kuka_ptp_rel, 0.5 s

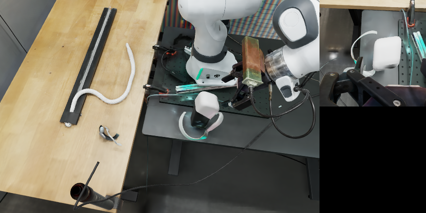R joints 108 -37 26 -166 -18 111 -48, 236 63 244, 6 -58 -81, -100 -7 -3, 88. Camera 645 -53 887, -44 -9 -89, -21 98 0

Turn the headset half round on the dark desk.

END
